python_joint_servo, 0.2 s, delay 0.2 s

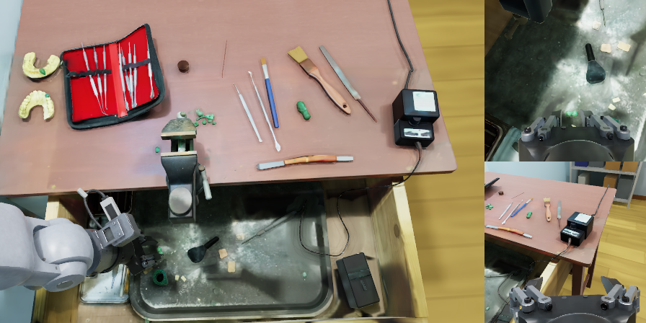R joints -132 49 109 121 50 -34 -55, 295 -450 106, 74 31 -60, 39 -92 0, 90. L joints -54 -57 139 -121 -90 3 -10, 333 149 -160, 16 -32 -93, -91 -42 -1, 30. Camera 169 -25 719, 38 -2 -93, -6 -100 0
right.servo_j([-2.306, 0.859, 1.900, 2.117, 0.872, -0.599, -0.968])
right.gripper.move(0.090)
left.servo_j([-0.947, -1.003, 2.420, -2.109, -1.572, 0.053, -0.183])
left.gripper.move(0.030)

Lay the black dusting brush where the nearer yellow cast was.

left.servo_j([-0.819, -0.878, 2.343, -2.218, -1.485, -0.154, -0.426])
